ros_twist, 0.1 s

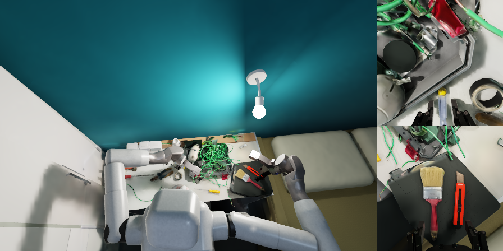R 257 -469 161, 6 18 -98, 77 -64 -7, 69. L 366 -8 19, 5 -4 -100, -83 56 -7, 28. Camera 8 -46 1265, 47 -2 -88, -4 -100 0

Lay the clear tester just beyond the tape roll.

right_twist: {linear: {x: 0.000, y: 0.000, z: 0.000}, angular: {x: 0.00, y: 0.00, z: 0.00}}
right_gripper: {position: 0.070}
left_twist: {linear: {x: 0.006, y: 0.002, z: 0.133}, angular: {x: 0.00, y: 0.00, z: 0.00}}
left_gripper: {position: 0.032}
